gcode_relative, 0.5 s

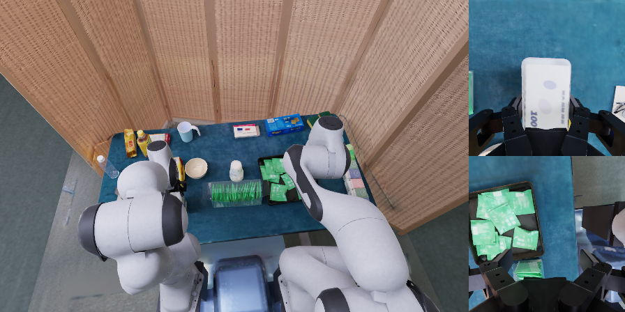R 323 -253 317, -2 0 -100, -100 -1 2, 85. L 332 304 131, -15 -1 -99, -14 99 1, 53. Camera -152 1 1215, 54 3 -84, 2 -100 -2

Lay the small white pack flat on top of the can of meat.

T2 G91 G1 X0.1 Y0.5 Z-15.5 A-0.2 B0.0 C0.2 S12.4
